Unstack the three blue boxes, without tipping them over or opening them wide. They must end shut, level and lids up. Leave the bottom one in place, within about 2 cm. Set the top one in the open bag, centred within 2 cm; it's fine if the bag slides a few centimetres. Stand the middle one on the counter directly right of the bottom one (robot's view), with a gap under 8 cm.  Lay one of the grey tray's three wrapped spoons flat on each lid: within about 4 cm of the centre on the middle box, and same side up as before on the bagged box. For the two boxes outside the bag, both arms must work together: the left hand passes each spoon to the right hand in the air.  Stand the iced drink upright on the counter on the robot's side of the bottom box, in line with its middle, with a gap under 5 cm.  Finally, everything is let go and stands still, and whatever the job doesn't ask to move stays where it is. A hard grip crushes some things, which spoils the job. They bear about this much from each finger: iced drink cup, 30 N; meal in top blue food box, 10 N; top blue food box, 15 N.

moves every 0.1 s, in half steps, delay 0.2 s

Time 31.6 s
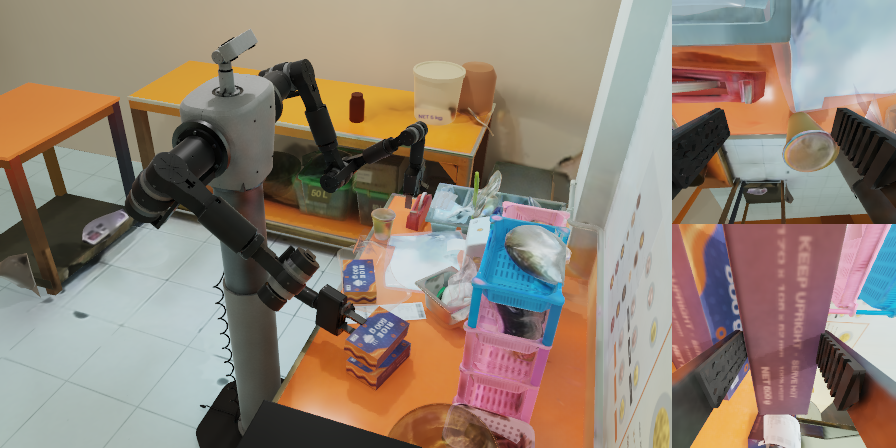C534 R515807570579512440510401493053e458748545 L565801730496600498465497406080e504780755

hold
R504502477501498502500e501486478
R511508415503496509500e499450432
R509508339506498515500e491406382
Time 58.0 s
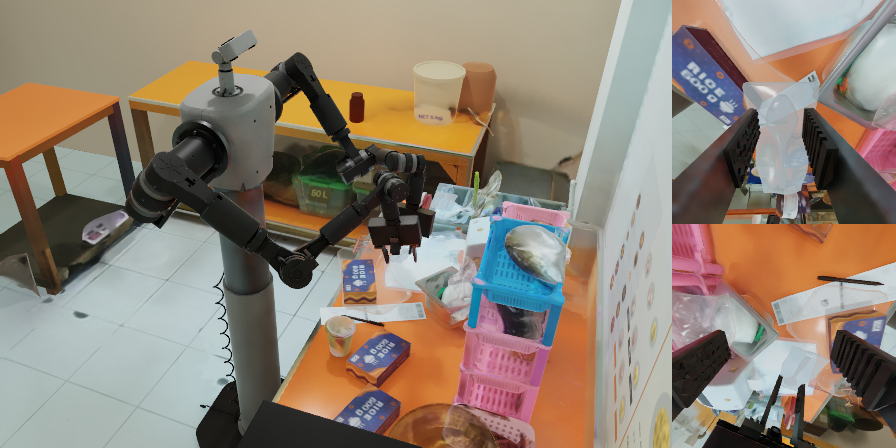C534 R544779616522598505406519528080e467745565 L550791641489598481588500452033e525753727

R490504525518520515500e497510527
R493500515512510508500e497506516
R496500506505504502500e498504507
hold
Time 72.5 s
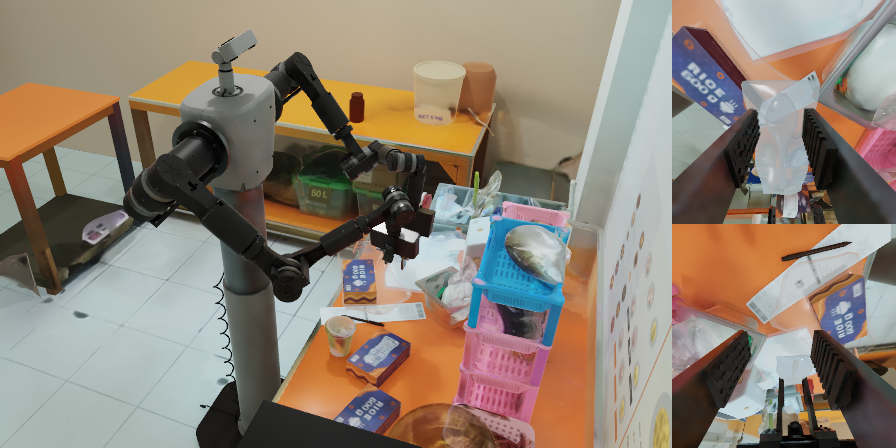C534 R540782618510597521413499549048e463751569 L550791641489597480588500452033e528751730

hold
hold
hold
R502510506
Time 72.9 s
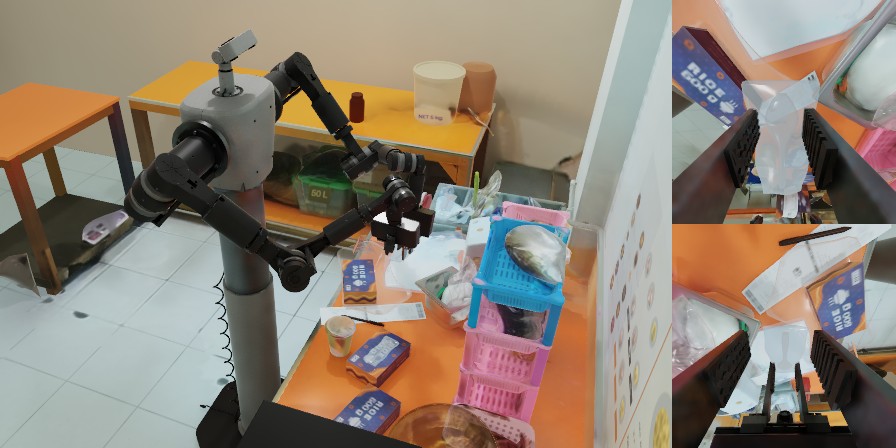C534 R541780623510598519412500548048e466748573 L550791641489597480588500452033e528751730

R505518513
R502516512
R502518510
R504522511 Le511490507
R502518510e500498489 Le511490507
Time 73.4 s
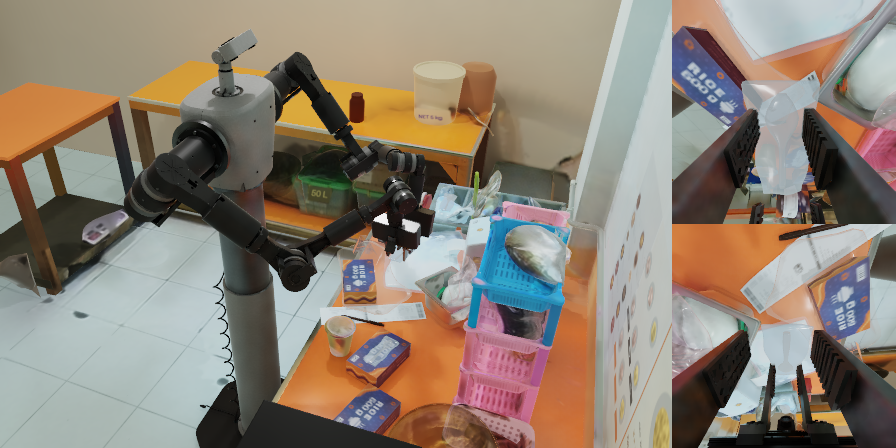C534 R542783625511598519412500548048e466748574 L550791641489597480588500452033e528751730

R500520506e499498485 L503500503
R504526499
R501520502
R499508503500500500480
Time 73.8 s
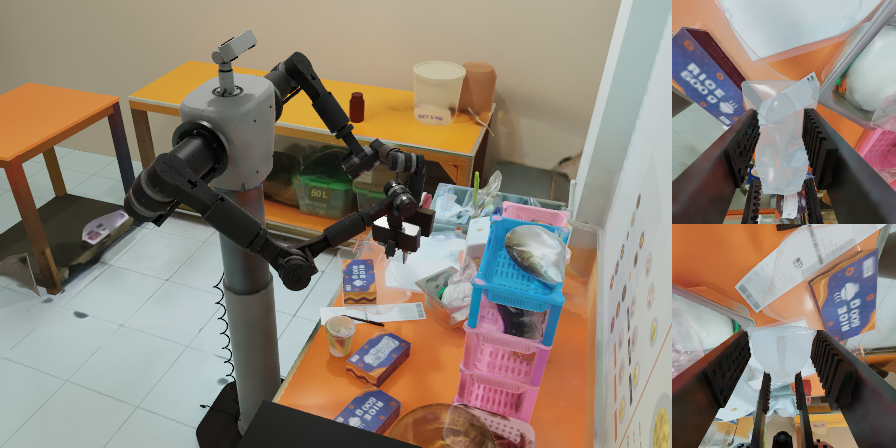C534 R542787627511597520412500548048e465748573 L550791641490598480588500452033e529750731

R500502500500500500480
R500502500500500500492
R500500500500500500495
R500500500500500500495
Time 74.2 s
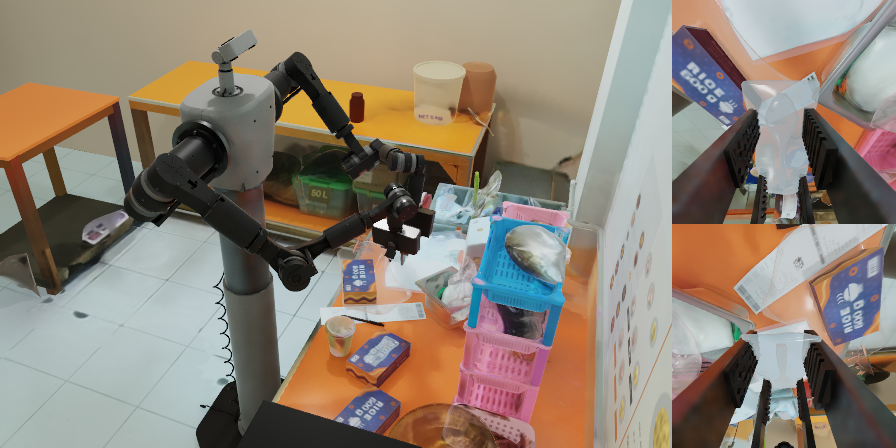C534 R542789627510598519412500548033e465749573 L550791641490598480588500453033e529750731

R500500500500500500495
R500500500500500500505 L500500500500500500515
L502500499500500500515
L500500500500498500506
hold
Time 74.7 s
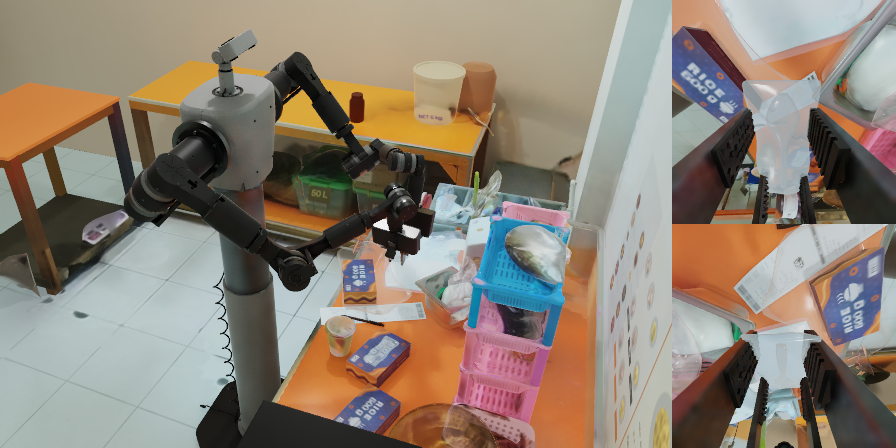C534 R542789627511598519412500548033e465749573 L550791641490598480588500452044e529750731

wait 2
R498494494 L501488502
R497490491 L501476504
R498490488 L504470505
R498490488e502494478 L504472505
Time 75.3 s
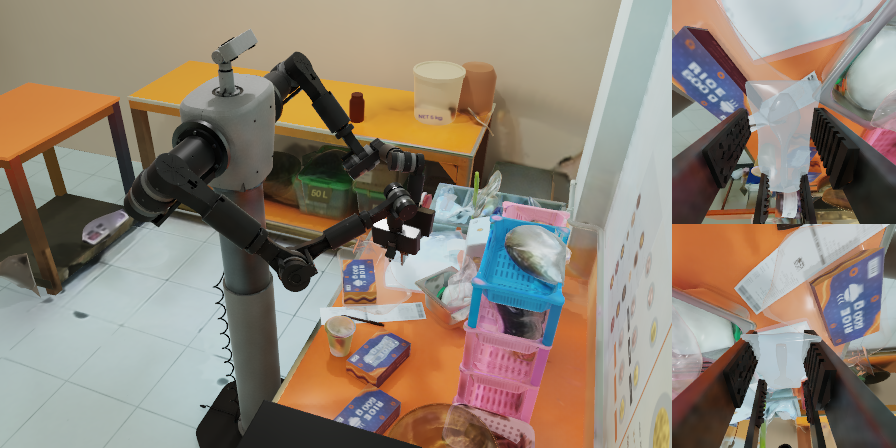C534 R542789626511598519412500548033e465749573 L550790641490598480588500452047e530749731

R496492489e502492478 L503478503
R488464462 L512452526
R480436441 L519424551
R492456456 L519448534
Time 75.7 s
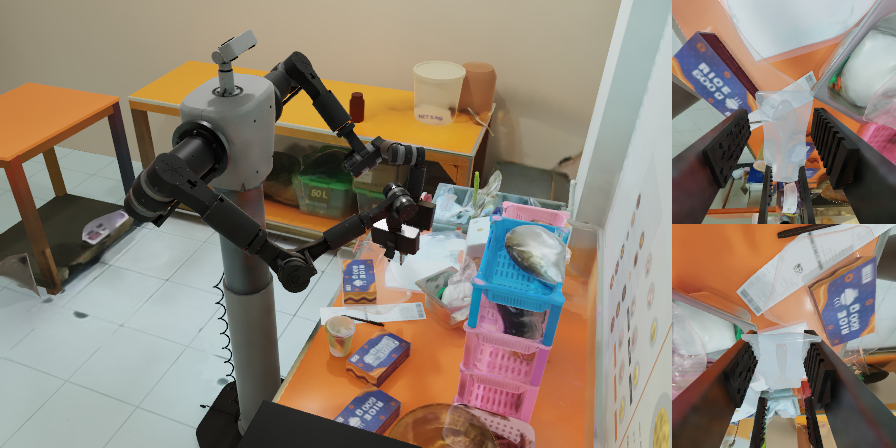C534 R541786624510598520412499548033e465748569 L550784643490598481588500452047e531747731

R501488485 L510484509
hold
hold
R501512478503500501500e493510486
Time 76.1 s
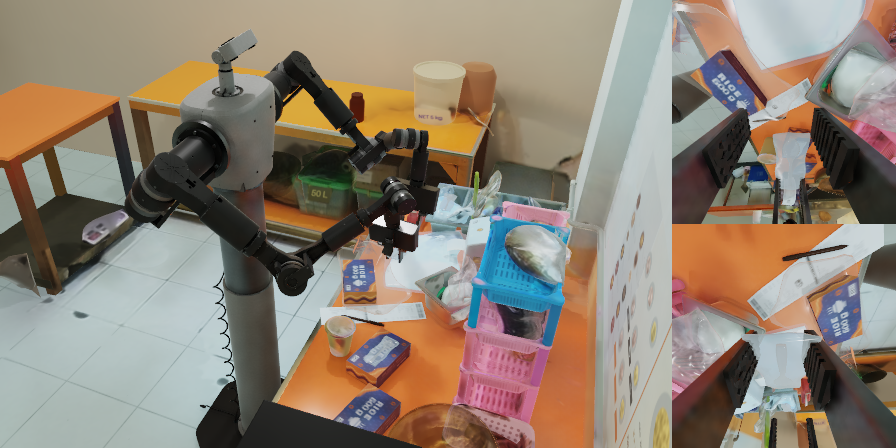C534 R539779617511598519412500548033e465747563 L553775649490598480588499453047e534744734

R501546416508504505500e470532453
R496590333515510507500e438558412
R477626257517514506500e403572376
R447640200514518503500e373572357
R457588307505514502500e417540413
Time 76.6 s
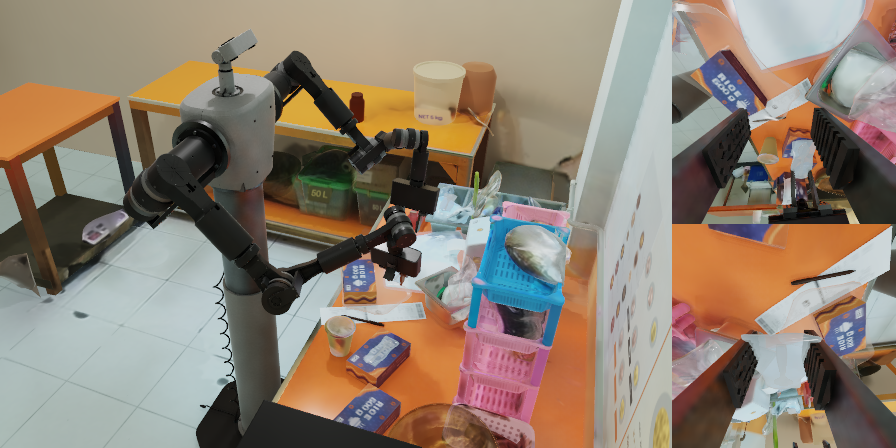C534 R539790594509596527413494549033e457754552 L553775649490598480588499453047e534744734

R435578296500516500500e409530414
R407578230499514492500e374526391
R422558301496514500500e409514421
R423536330493510498500e421502435
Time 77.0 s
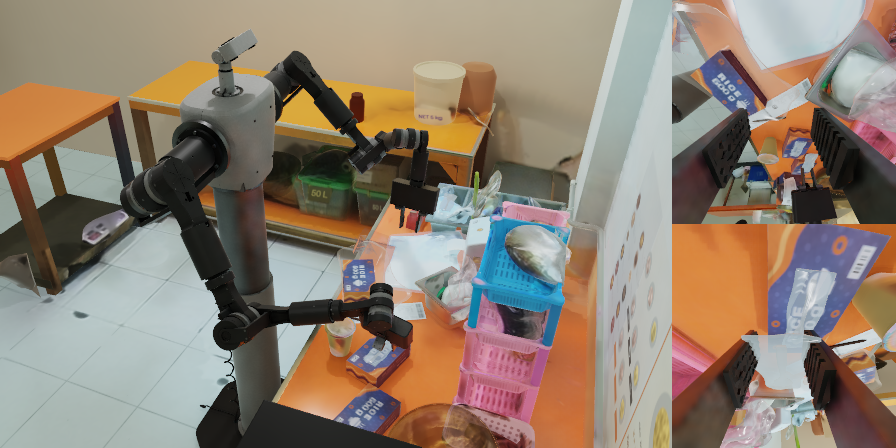C534 R528809546514594531417493556033e437763531 L553775649490598480588499453047e534744734

R418522317491506493500e413496432
R425518349490508497500e427494446
R466506438496504500500e469498479
R491502486
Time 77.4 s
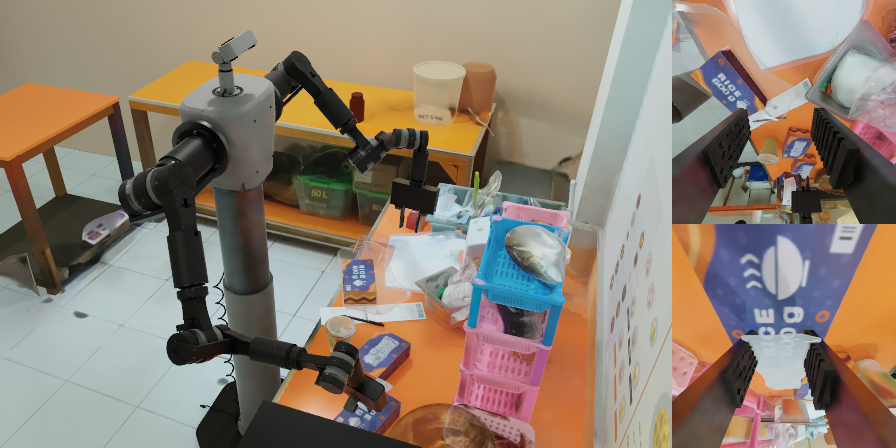C534 R511817508519595525421499562033e419764516 L553775649490598480588499453047e534744734

hold
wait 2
R500508500
R500516500
R499518503
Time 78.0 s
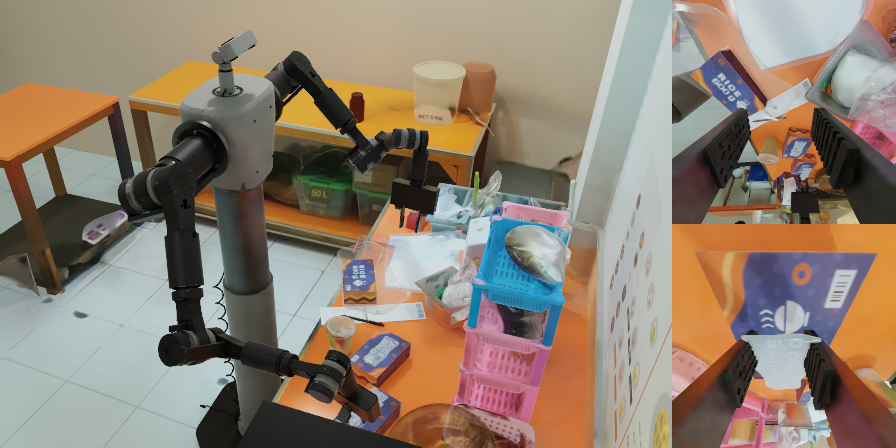C534 R509817503519595524422500563033e416764514 L553775649490598480588499453047e534744734

R499520503
R500512500500500500515
R500504500500500500515
R500500500500500500506
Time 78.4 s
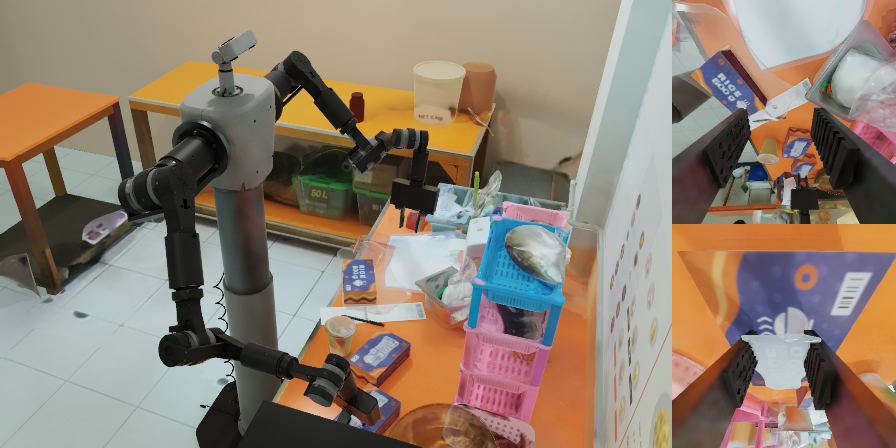C534 R509820503519595524422500563042e415765515 L553775649490598480588499453047e534744734

hold
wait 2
R499472498
R497444497
R499416496497500499516
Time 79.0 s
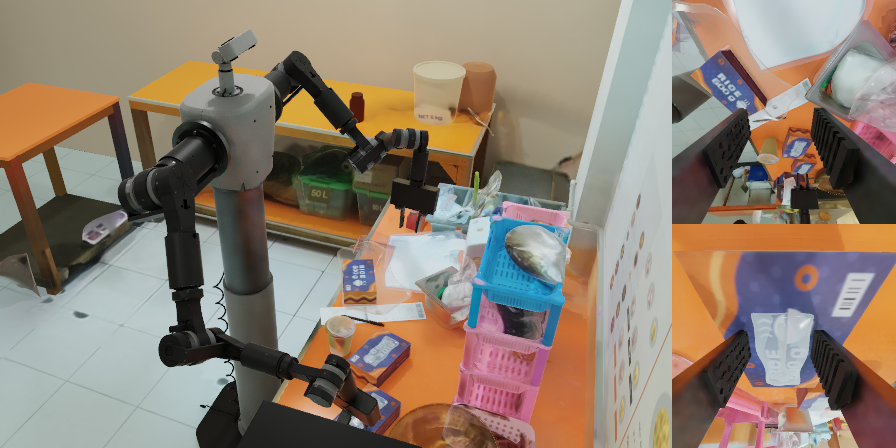C534 R509820504519595524422500562048e416764515 L553775649490598480588499453047e534744734

R502400495497500499516
R504394494499500498521
R504390494499500498516
R504436494499500498505
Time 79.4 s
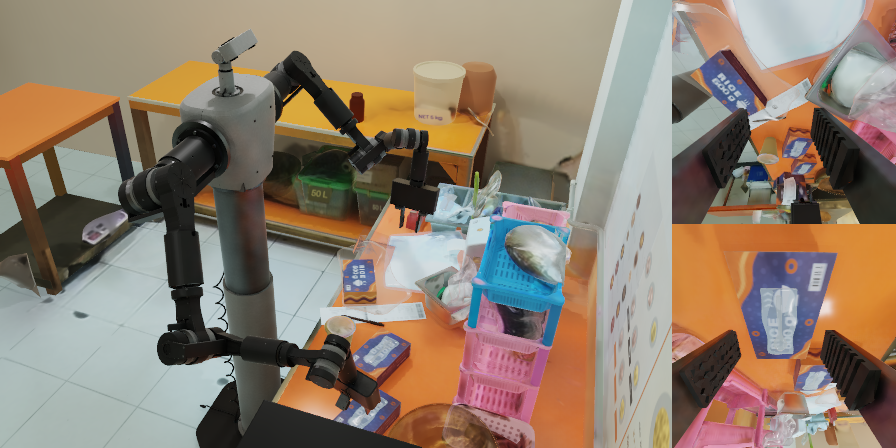C534 R508800504518595524422499562075e417760511 L553775649490598480588499453047e534744734

R505478496
hold
hold
hold
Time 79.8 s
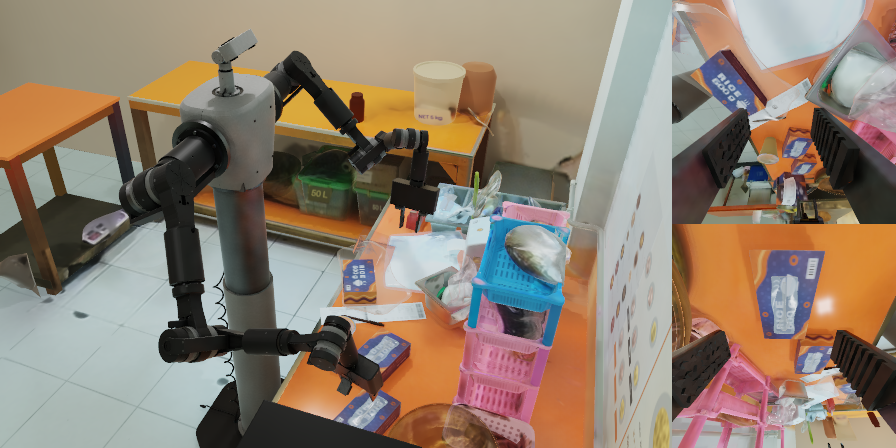C534 R509791503520595524422501562080e420756509 L553775649490598480588499453047e535744736

L518510521e503504514
L567534578504496500500e509516554
L621564660510490498500e513528606
L655578735513486495500e511532652
L655574788517484494500e503526676
L588542681511488496500e499512607
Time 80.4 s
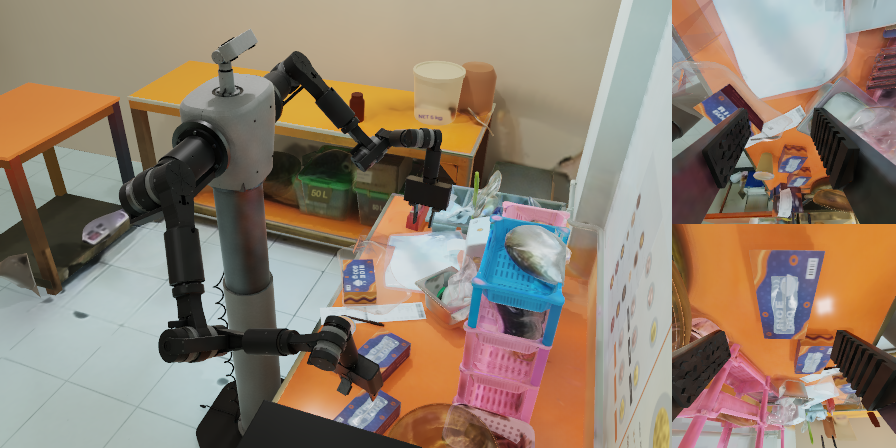C534 R509791503520595524422501562080e420756509 L570783671492598483589500455047e536747748

L575532692513488495500e491504608
L585524748516492492500e485498633
L574514758519488493500e481492633
L537502665513492495500e485490582
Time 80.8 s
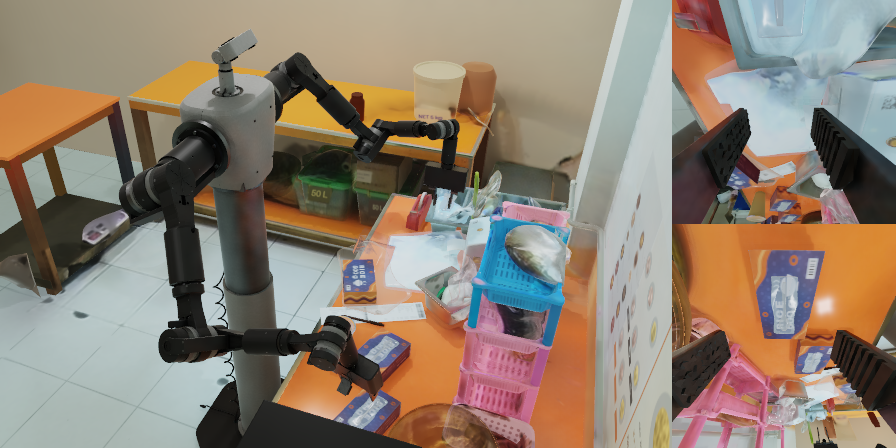C534 R509791503520595524422501562080e420756509 L595793725498600494592499462047e535750777

L514500567506496498500e493494534
L502502516
hold
hold
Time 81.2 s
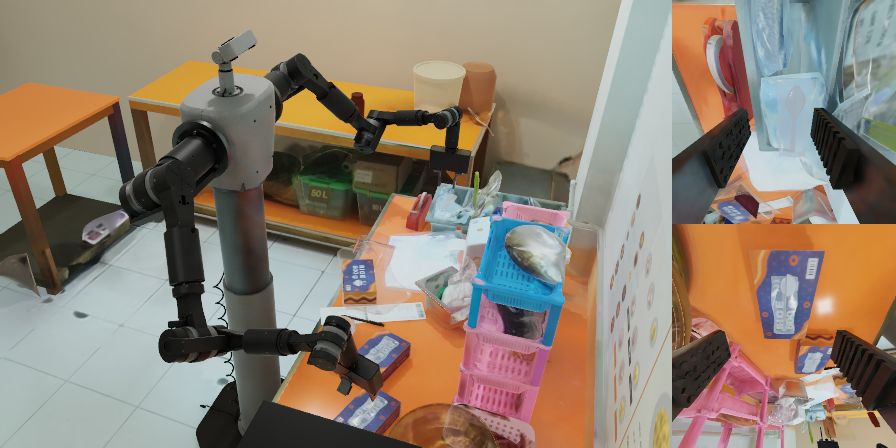C534 R509791503520595524422501562080e420756509 L600793746501600500594500465047e533749791

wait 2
L509520495e502502493
L523556487500502500500e501506480
L523562487e502508478
L508532493e501504487
L501508497
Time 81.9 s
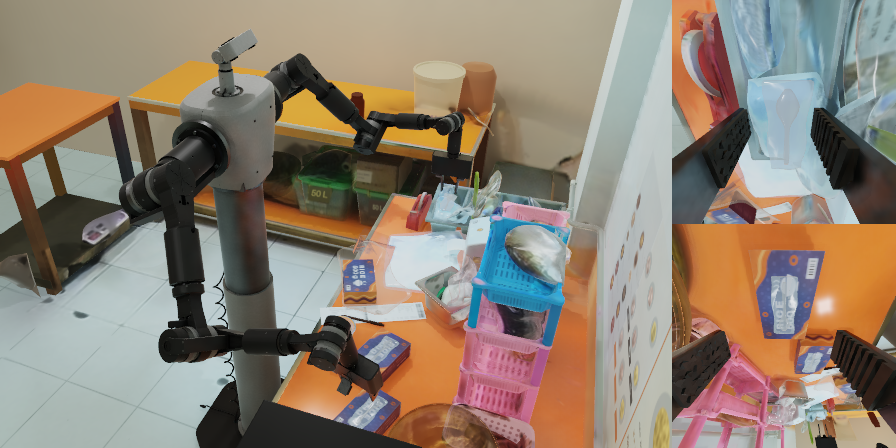C534 R509791503520595524422501562080e420756509 L603800745501600500594499465047e533750789

hold
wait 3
L501500497500502500495
L500502496500502500495
L501508497
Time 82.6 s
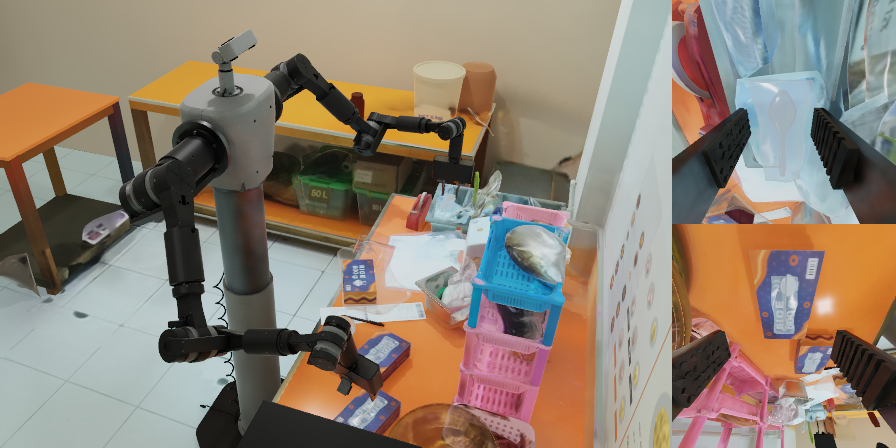C534 R509791503520595524422501562080e420756509 L604803744500600500593500464046e533750788

L500512500
L500514500
L500514500
L500512500
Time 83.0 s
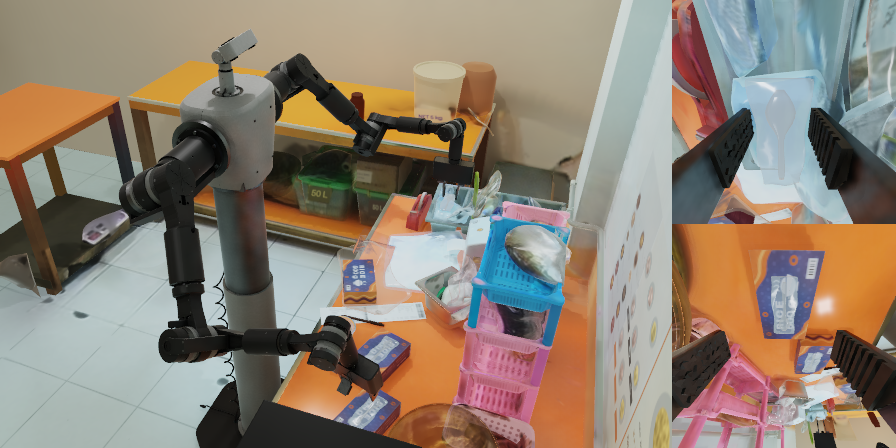C534 R509791503520595524422501562080e420756509 L604804744500600500593500464043e533751788

L498514501
L500508500500500500485
L500504500500500500485
L500500500500500500494
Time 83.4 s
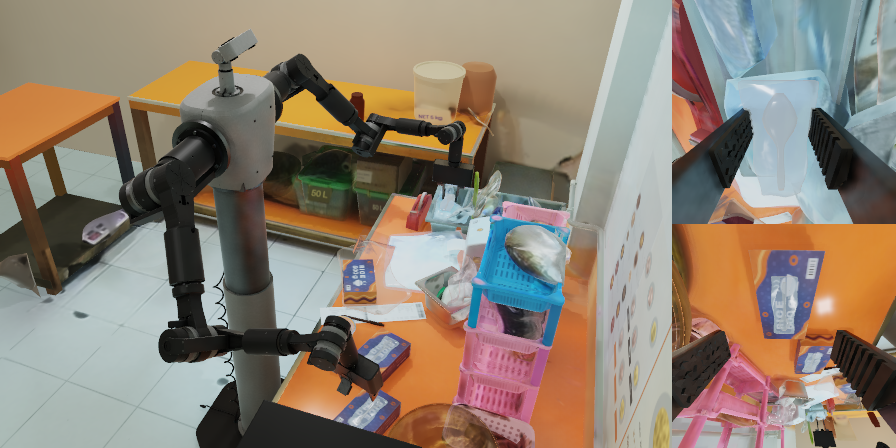C534 R509791503520595524422501562080e420756509 L604807744500600500593500464034e532752788

L500500500500500500495
L500500500500500500495
L500500500500500500495
L500494500500500500505
L500488500
L500484500
L500480500
L475458473500506500500
